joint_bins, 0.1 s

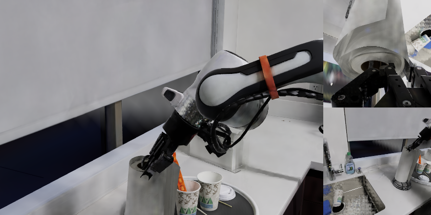R joints 14 -19 -3 -138 29 149 -51, 546 142 318, 45 36 -81, -65 76 -3, 17. Camera -19 804 733, 59 -76 -28, -79 -62 0

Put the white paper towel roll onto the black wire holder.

128 128 128 128 128 128 128 0
